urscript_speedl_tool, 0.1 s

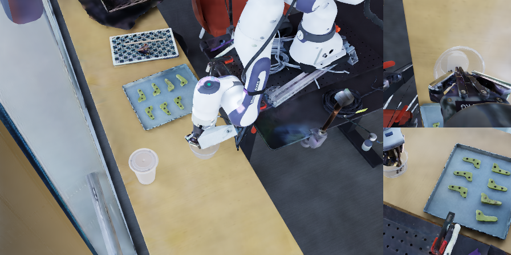R 34 1221 784, -7 100 0, -88 -6 -47, 5. Camera 1241, 0 82 58, 100 0 0

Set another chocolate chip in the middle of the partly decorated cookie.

speedl(in_tool([-0.139, -0.036, -0.188, 0.01, -0.01, -0.17]), a=5)
rq_move(254)
